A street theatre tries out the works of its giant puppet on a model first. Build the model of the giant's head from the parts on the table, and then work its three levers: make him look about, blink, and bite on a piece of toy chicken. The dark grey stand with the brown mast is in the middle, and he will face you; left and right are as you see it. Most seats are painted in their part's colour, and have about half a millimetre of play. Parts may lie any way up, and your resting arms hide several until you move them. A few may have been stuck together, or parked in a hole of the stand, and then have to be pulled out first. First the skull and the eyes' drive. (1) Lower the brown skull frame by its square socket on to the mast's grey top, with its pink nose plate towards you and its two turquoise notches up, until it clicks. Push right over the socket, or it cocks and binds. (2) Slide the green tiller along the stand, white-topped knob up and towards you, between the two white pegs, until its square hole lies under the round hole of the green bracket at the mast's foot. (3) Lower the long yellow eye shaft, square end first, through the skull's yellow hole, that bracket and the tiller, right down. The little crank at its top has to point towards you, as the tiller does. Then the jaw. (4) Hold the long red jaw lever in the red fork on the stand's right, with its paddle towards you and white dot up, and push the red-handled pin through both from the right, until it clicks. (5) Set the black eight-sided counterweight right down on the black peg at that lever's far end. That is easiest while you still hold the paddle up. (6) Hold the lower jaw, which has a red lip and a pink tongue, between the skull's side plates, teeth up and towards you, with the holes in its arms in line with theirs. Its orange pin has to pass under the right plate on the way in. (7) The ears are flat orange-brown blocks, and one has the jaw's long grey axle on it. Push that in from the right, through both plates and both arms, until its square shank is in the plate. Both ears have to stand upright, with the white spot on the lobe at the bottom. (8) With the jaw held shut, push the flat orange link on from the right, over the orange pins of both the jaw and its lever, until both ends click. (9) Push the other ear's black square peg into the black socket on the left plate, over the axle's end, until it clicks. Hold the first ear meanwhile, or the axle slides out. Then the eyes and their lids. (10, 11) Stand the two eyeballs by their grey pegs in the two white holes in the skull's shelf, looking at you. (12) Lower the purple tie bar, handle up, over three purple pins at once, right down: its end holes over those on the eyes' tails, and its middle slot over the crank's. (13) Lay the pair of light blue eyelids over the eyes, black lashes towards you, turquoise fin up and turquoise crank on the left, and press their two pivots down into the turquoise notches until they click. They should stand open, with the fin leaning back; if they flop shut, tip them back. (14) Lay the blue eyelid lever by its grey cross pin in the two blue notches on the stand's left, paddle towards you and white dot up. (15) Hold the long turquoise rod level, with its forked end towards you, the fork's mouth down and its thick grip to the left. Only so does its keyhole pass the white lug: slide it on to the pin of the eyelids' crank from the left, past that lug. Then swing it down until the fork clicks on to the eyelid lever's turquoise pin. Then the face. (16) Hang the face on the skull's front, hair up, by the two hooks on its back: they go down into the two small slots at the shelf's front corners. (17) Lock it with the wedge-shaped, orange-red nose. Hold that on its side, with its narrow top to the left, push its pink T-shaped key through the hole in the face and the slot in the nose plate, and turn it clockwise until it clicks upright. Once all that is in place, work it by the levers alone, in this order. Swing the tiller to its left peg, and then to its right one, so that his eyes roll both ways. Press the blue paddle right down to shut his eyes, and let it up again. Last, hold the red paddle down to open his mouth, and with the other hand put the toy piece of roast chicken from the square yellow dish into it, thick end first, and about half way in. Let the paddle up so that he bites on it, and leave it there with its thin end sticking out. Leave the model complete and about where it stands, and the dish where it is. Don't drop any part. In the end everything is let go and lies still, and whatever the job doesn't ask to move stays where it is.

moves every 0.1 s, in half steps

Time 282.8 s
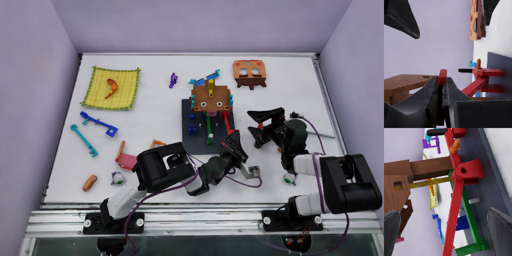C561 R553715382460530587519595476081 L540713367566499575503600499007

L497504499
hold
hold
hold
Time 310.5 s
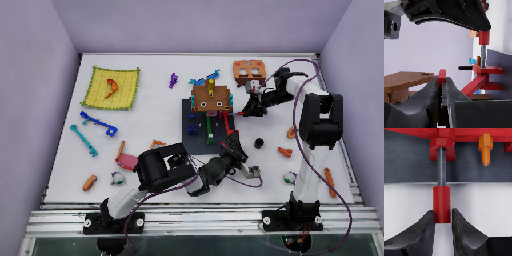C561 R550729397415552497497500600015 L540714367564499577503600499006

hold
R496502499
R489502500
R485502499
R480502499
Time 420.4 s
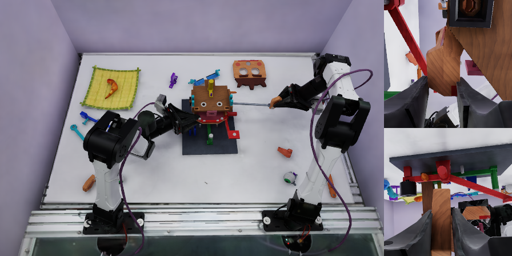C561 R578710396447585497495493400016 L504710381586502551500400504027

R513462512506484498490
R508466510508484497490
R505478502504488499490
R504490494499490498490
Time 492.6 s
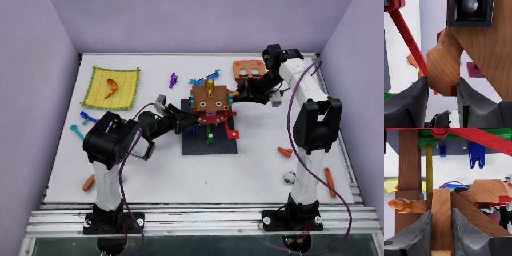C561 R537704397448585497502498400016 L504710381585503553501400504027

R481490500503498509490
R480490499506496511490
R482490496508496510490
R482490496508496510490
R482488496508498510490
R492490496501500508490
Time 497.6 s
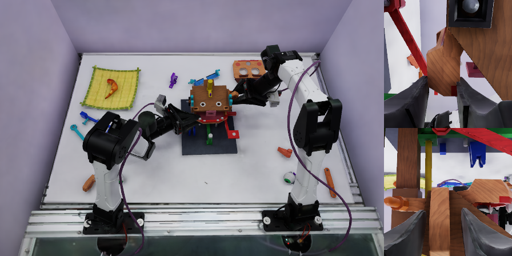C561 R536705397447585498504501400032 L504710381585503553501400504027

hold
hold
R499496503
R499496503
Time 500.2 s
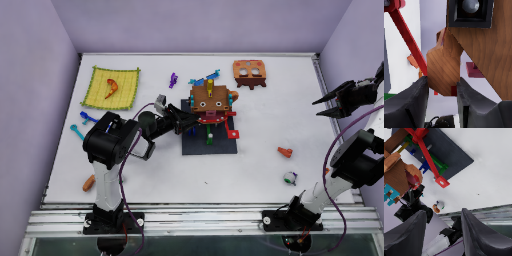C561 R599679368456582537545556430032 L504710381585503553501400504027

R530520341575432448500
R517542347574430435500
R511560358575428424500
R518588385570432411500
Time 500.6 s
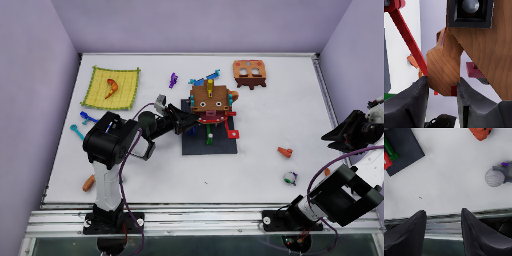C561 R601682344466579551570557457032 L504710381585503553501400504027

R530608406565436402500
R568626442552444407500
R602632465539450414500
R620634480527456429500
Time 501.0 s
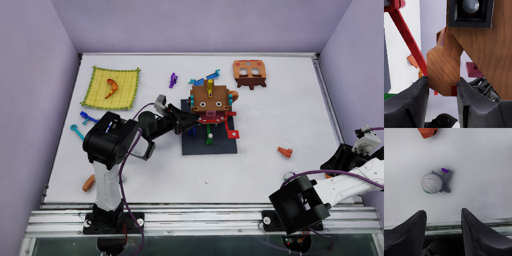C561 R606701328489576564595528485032 L504710381585503553501400504027

R625638481521464441500
R606628477518470449500
R591620474515476454500
R563594480514480463500
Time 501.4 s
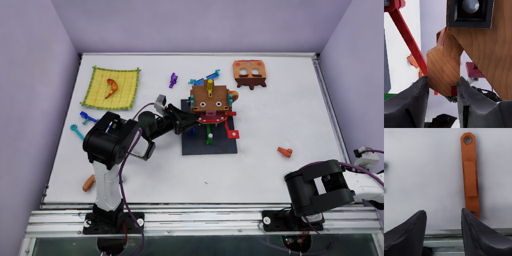C561 R619719323494575566599515493032 L504710381585503553501400504027

R543572484514484467500
R526544497513486476500
R513528506512488485500
R504516511510490492500
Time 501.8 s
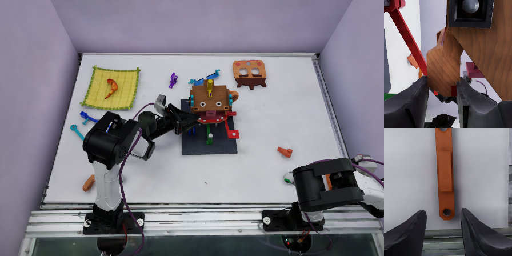C561 R625726319500574567600503498032 L504710381585503553501400504027

R498514511509494497500
R493514511510494499500
R493514511509496501500
R493512509509496501500
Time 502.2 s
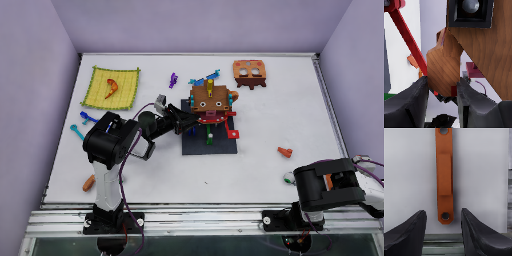C561 R625727320500573569600501499032 L504710381585503553501400504027

R496506506
R499502503
hold
hold
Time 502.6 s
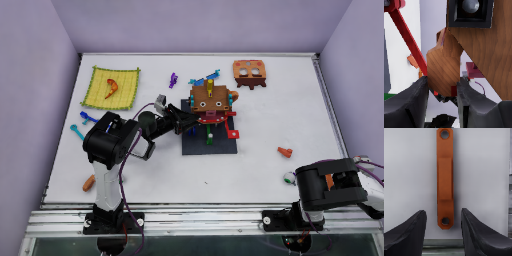C561 R625728321499571571600500501032 L504710381585503553501400504027

hold
hold
hold
R508512510500504500500
R518522521501506497500
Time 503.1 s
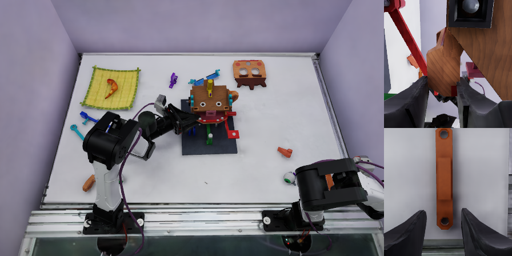C561 R625729321500571571600500500032 L504710381585503553501400504027

R518522521501506497500
R515520524
R511516524499504498500
R506514521
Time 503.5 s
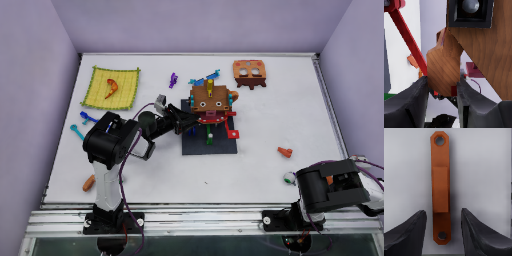C561 R625733324500570571600500500032 L504710381585503553501400504027

R505512520
R508510516500504500500
R507508513
R505510513
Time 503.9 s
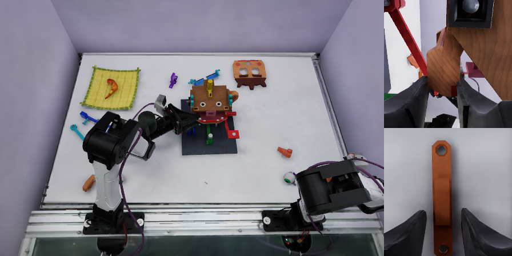C561 R625734326500570571600500500032 L504710381585503553501400504027

R505510513
R502510512
R502510512498502501500
R502512512498500501500
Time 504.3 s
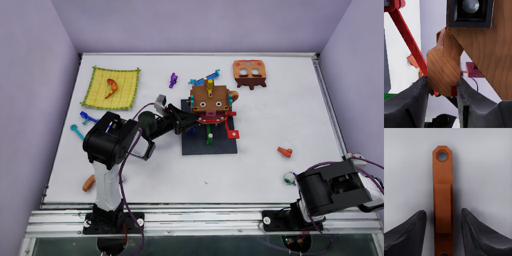C561 R625736328500570572600500500032 L504710381585503553501400504027

R501510510
R502506506
R505502502
R507500502
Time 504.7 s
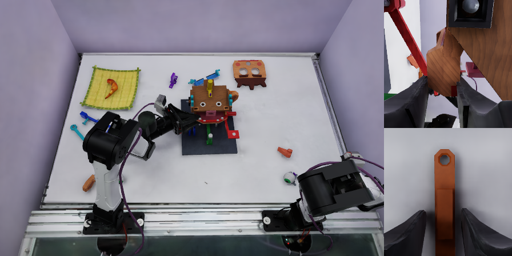C561 R624737329499570572600501501032 L504710381585503553501400504027

R505500502
R504502501
R504502501
R504502499
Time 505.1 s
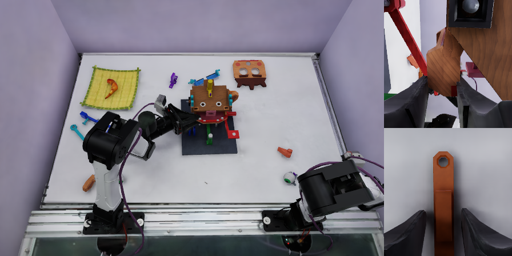C561 R625736329499569572600501500032 L504710381585503553501400504027

hold
R501502497
hold
hold
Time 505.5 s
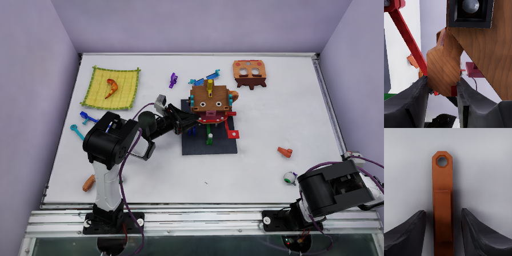C561 R625737329500570571600501500032 L504710381585503553501400504027

hold
hold
R502498499500500500467
R500498500500500500467
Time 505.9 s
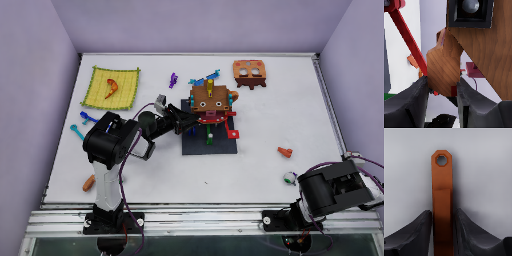C561 R625737329500570571600501500020 L504710381585503553501400504027

R500498500500500500478
R500498500500500500483
R500498500500500500483
R500498500500500500483
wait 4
R495480498498504505490
R491460493493508511490
R489448500485514516490
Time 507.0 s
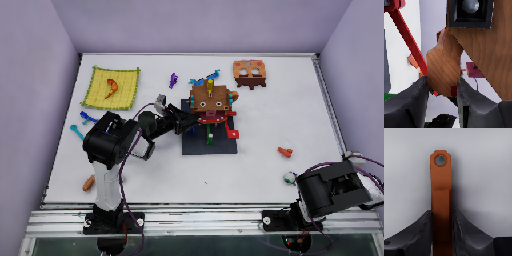C561 R624735328499572570600503498018 L504710381585503553501400504027

R489444510476518517490
R462444548470514517490
R439444573465512515490
R416430592471512508490
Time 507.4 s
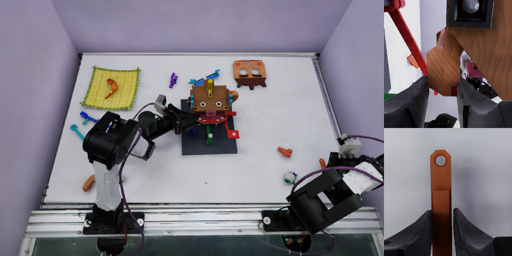C561 R616726337493580560600508502018 L504710381585503553501400504027

R413420595477520502490
R407412584491530499490
R402408578501536497490
R394406561510540505490
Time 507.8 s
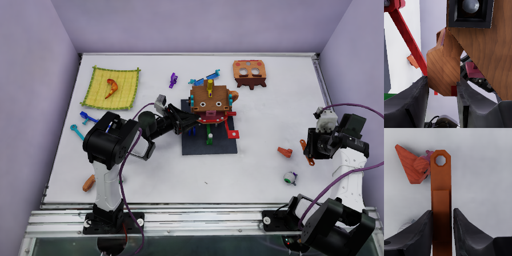C561 R597714351492583555600507504018 L504710381585503553501400504027

R387402551519540510490
R374400528514534527490
R361398509508526540490
R389384521486534556490
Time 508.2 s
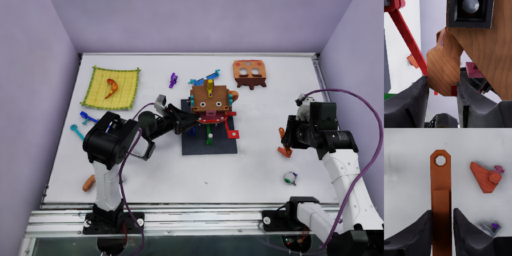C561 R574700354485579559598519500018 L504710381585503553501400504027

R419374540467542567490
R464374570449554578490
R485394584437556584490
R508412582434556589490
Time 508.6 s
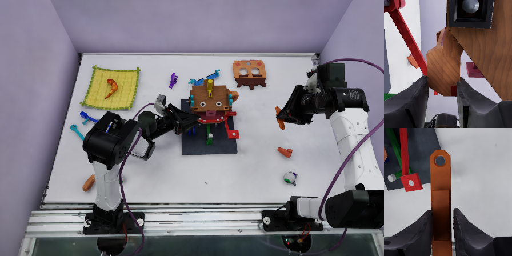C561 R570682368471583547583546469018 L504710381585503553501400504027

R515406577440554594490
R530412589450558592490
R545424603456560590490
R525480612451556581490
